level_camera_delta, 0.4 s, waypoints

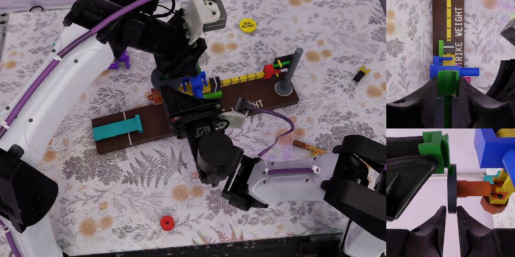R -53 613 364, -29 -2 96, -1 100 2, 16. L -6 584 410, 71 68 21, 27 2 -96, 24. Camera 813, -1 91 42, 100 1 0

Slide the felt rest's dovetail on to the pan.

R498504498499498498484 L500500500500500500476
